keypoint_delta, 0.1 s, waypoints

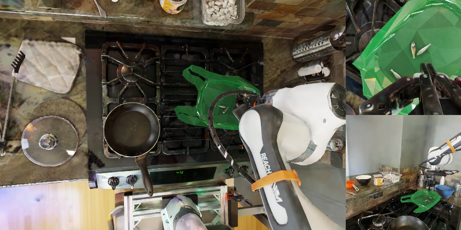R 375 606 18, 0 100 -1, -62 1 78, 5. Camera 770, 21 98 -1, 98 -21 0

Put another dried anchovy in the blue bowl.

R539500497498500507504500500
